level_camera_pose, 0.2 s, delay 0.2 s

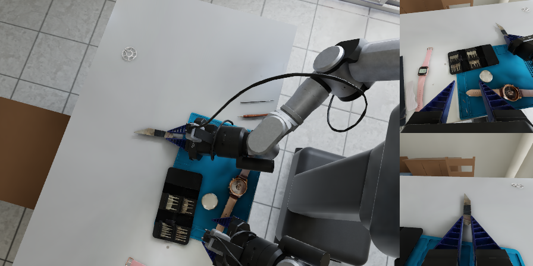R -89 957 210, -93 31 17, 18 0 98, 20. L 26 887 -62, -64 71 29, 41 0 91, 60. Camera 972, 0 98 22, 100 0 0
R478739303407531517518500598020 L506722235436571529541500591060

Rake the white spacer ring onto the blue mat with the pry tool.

R477738302406530517517500598012 L506722234436571529541500591060
